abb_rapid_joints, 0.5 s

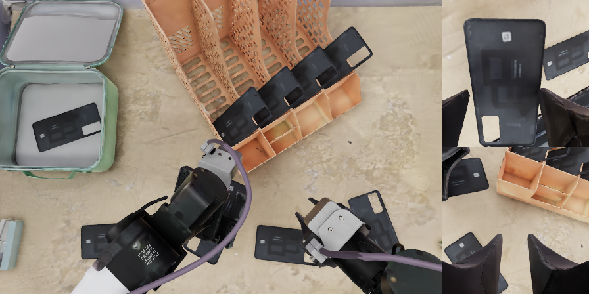R joints 30 57 47 -23 -10 -17, 261 -127 205, 62 57 -55, 74 -66 14, 28. L joints -43 96 73 -41 7 -25, 248 24 115, 22 -38 -90, -39 -88 28, 76. Camera 299 1 713, 13 2 -99, -1 -100 -2
T_ROB_R: MoveAbsJ [30.5,57.0,47.2,-23.3,-10.1,-16.8], vmax, fine, tool0;
T_ROB_R: g_MoveTo 28.1;
T_ROB_L: MoveAbsJ [-42.8,95.9,72.7,-40.6,7.4,-24.6], vmax, fine, tool0;
T_ROB_L: g_MoveTo 75.9;

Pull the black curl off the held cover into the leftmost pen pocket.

T_ROB_R: MoveAbsJ [62.3,59.5,44.3,-9.5,20.4,-3.9], vmax, fine, tool0;
T_ROB_R: g_MoveTo 28.0;
T_ROB_L: MoveAbsJ [-38.7,102.5,85.5,-47.5,2.6,-56.2], vmax, fine, tool0;
T_ROB_L: g_MoveTo 60.2;
